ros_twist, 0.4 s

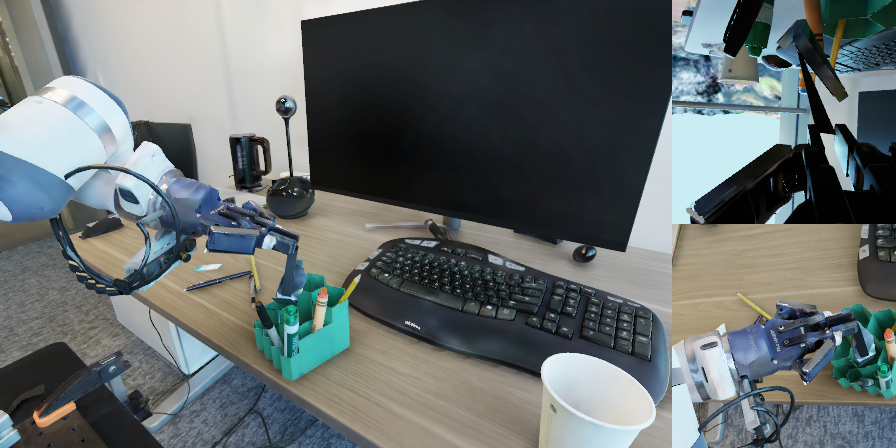R 546 2 184, 47 -82 -33, 85 52 -7, 17. Camera 258 -332 388, 70 60 -38, 64 -77 -4

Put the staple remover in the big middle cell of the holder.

twist: {linear: {x: 0.008, y: 0.010, z: -0.006}, angular: {x: 0.00, y: -0.28, z: -0.56}}
gripper: {position: 0.000}
